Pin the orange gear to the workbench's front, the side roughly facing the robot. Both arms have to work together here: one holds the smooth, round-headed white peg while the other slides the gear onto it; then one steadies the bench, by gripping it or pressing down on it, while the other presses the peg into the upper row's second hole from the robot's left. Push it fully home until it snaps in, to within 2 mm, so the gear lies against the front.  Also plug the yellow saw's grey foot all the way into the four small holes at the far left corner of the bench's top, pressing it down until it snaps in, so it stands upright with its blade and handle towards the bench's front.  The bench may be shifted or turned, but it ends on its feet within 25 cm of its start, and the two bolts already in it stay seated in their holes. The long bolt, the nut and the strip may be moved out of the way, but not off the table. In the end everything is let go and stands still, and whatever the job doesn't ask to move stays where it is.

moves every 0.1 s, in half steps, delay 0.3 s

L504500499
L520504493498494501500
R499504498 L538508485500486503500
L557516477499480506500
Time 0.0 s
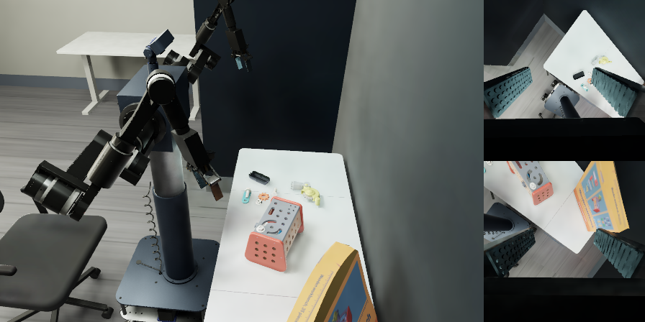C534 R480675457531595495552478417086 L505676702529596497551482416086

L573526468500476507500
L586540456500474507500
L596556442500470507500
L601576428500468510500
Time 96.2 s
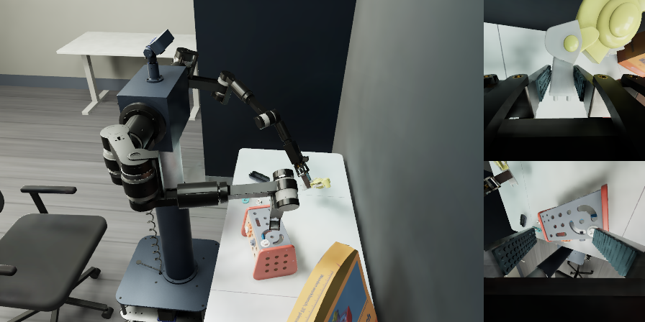C534 R528734501499587550493550413083 L576765585545570445464458417034

L433442447472510495490
L449456463480508497490
L472476481489506498490
L488490494
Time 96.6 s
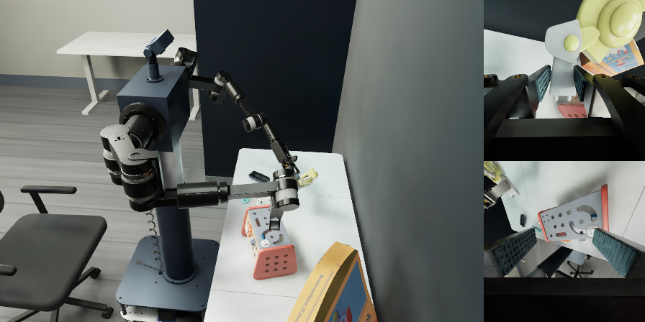C534 R528734501499587550493550413083 L561751568543550425455440434035

hold
hold
hold
hold
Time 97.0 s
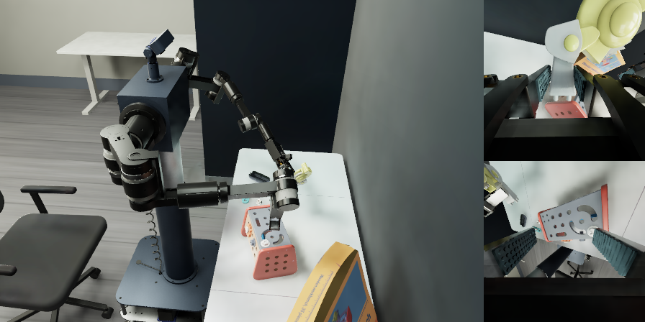C534 R528734501499587550493550413083 L555746564540544420452436441035

L502500496499500498490
L507498485497504490490
L514496475495508479490
L512494462492512471490
L506494454489516464490
L496496449488518459490
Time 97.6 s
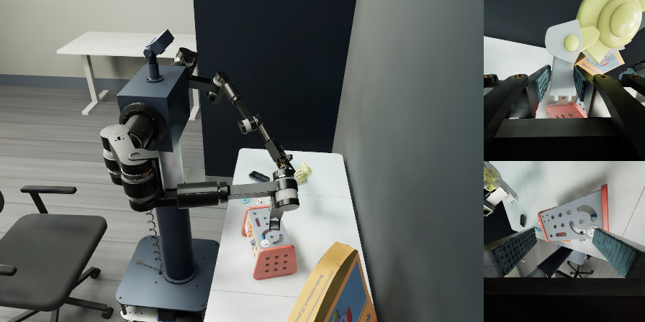C534 R528734501499587550493550413083 L556746562541540418447438443035

L479498446489520454490
L463498448488520452490
L449504453486520453490
L436506457489518456490
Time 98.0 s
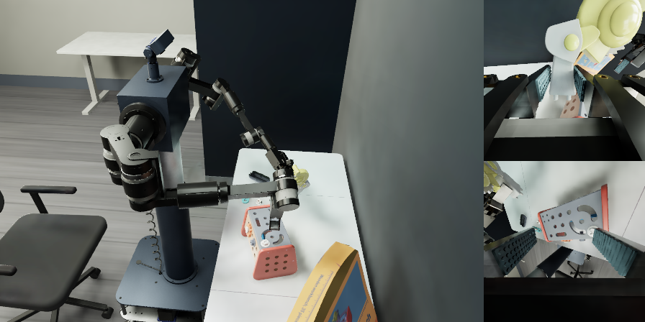C534 R528734501499587550493550413083 L557744552540522411424453455035

L423506461488518459490
L425506470489516464490
L429506479491514470490
L442502484491512480490
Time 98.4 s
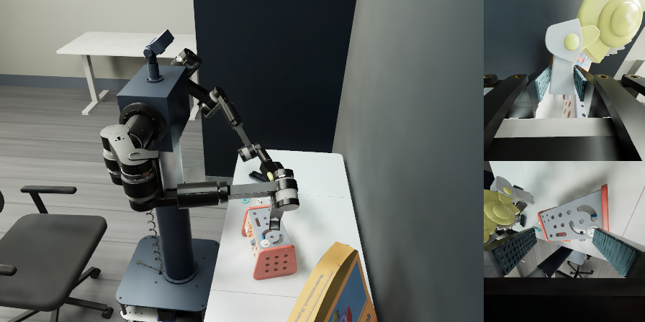C534 R528734501499587550493550413083 L545745543530501405406481470035

L466502490495506489490
L485500496
hold
hold
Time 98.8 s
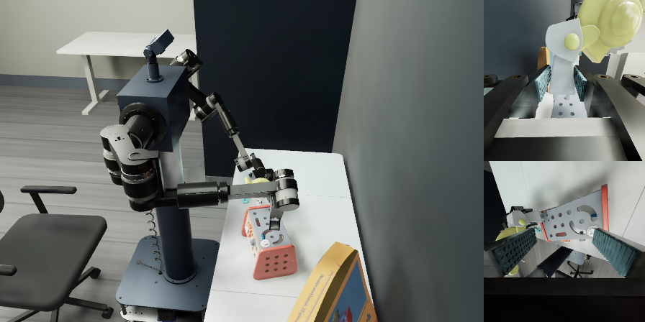C534 R528734501499587550493550413083 L532746538520489403402498480035

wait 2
L501512502501500502490
L502530506502502506490
L501530504502502506490
L498514501
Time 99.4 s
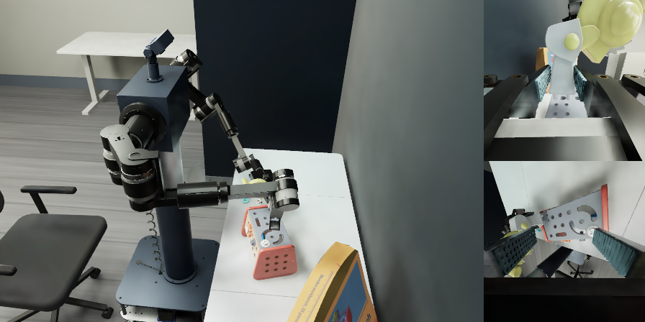C534 R528734501499587550493550413083 L531746538519489403402499481035

hold
hold
hold
hold
